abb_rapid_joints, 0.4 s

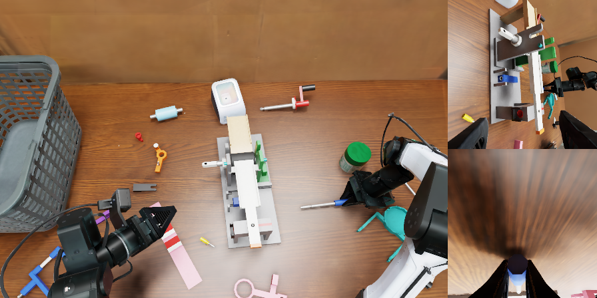R joints -22 120 75 -63 -23 59, 307 -305 20, -9 44 -89, -99 -10 5, 14. L joints 16 38 30 -37 51 -31, 219 170 203, 62 -64 -45, 4 -54 84, 60. Camera 20 36 866, 48 0 -88, -2 -100 -1
T_ROB_R: MoveAbsJ [-21.9,119.5,75.0,-62.5,-22.7,58.5], vmax, fine, tool0;
T_ROB_R: g_MoveTo 14.3;
T_ROB_L: MoveAbsJ [15.5,38.3,29.7,-37.3,51.4,-31.4], vmax, fine, tool0;
T_ROB_L: g_MoveTo 59.6;

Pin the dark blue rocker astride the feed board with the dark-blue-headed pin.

T_ROB_R: MoveAbsJ [-14.0,113.5,76.1,-62.9,-25.7,67.5], vmax, fine, tool0;
T_ROB_R: g_MoveTo 0.0;
T_ROB_L: g_MoveTo 59.3;
